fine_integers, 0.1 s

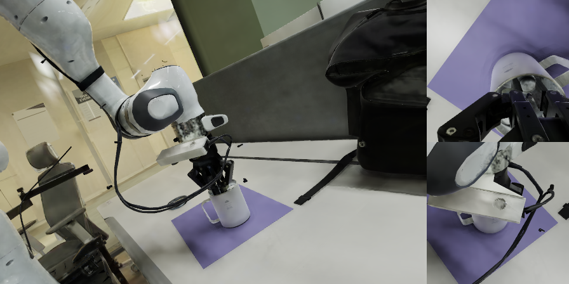R 471 -102 88, 1 0 -100, -47 88 0, 21. Camera 174 -697 364, 48 85 -20, 76 -52 -38
47067,-10206,8795,-7522,30452,-48,2066

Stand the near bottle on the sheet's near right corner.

47513,-9876,13784,-7550,30468,-42,16
